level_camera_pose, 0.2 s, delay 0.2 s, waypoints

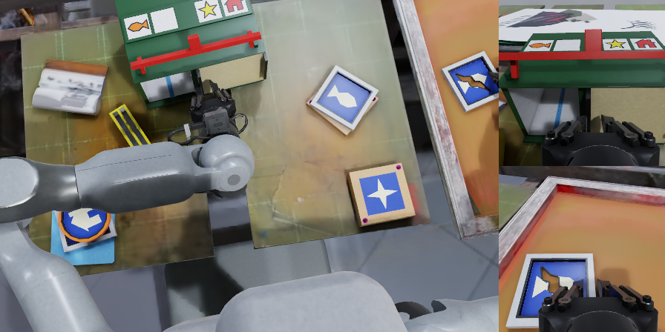R 580 1140 509, -29 71 65, 91 0 41, 24. L -95 1047 439, -22 58 79, 97 1 26, 24. Camera 1153, 0 97 24, 100 0 0
R645785377471571565591500541024 L476762360478558579597501526024

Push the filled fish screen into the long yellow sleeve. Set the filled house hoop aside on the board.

R645777375471571564591500541026 L476757353479558579596500526022
